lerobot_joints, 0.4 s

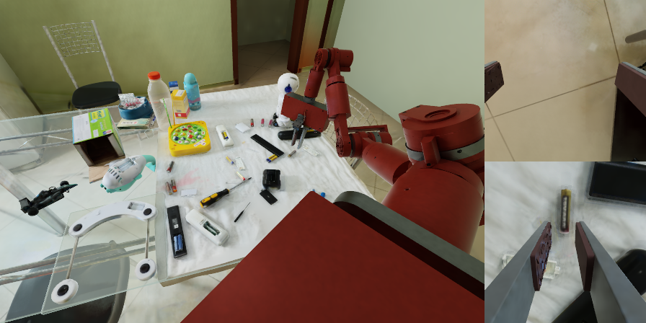R joints 144 -47 -70 -60 14 130 -131, 418 -645 45, -1 15 -99, 100 5 0, 20. L joints -58 -84 104 -74 13 28 -26, 196 435 -409, 24 0 -97, 0 -100 0, 94. Torso joints 579. Base. Head -46 45. Camera 95 -42 602, 51 -50 -70, -71 -71 -1
{"right_j1.pos": 143.6, "right_j2.pos": -47.2, "right_j3.pos": -69.6, "right_j4.pos": -60.3, "right_j5.pos": 14.4, "right_j6.pos": 129.8, "right_j7.pos": -130.8, "right_grip.pos": 21, "left_j1.pos": -57.8, "left_j2.pos": -83.9, "left_j3.pos": 104.2, "left_j4.pos": -73.6, "left_j5.pos": 13.1, "left_j6.pos": 27.9, "left_j7.pos": -25.8, "left_grip.pos": 100, "t1.pos": 579.1, "forward.pos": 0.0, "left.pos": 0.0, "turn_left.pos": 0.0, "pan.pos": -45.9, "tilt.pos": 44.6}

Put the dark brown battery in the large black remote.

{"right_j1.pos": 143.0, "right_j2.pos": -47.4, "right_j3.pos": -69.2, "right_j4.pos": -59.4, "right_j5.pos": 14.4, "right_j6.pos": 128.9, "right_j7.pos": -130.1, "right_grip.pos": 19, "left_j1.pos": -57.8, "left_j2.pos": -83.9, "left_j3.pos": 104.2, "left_j4.pos": -73.6, "left_j5.pos": 13.1, "left_j6.pos": 27.9, "left_j7.pos": -25.8, "left_grip.pos": 100, "t1.pos": 579.1, "forward.pos": 0.1, "left.pos": 0.0, "turn_left.pos": 0.0, "pan.pos": -45.8, "tilt.pos": 44.6}
